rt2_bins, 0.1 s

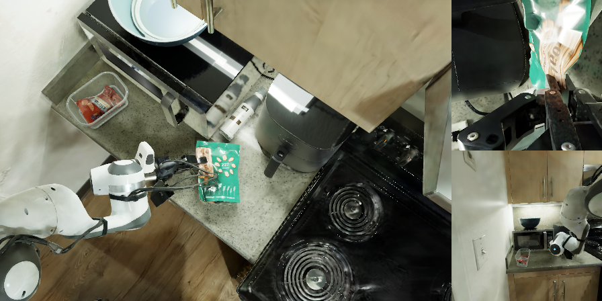R 631 -279 74, 34 -85 -41, -14 38 -91, 9. Camera 336 -369 1373, 25 1 -97, 7 -100 0

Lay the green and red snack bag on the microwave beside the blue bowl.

0 127 129 137 128 128 128 254
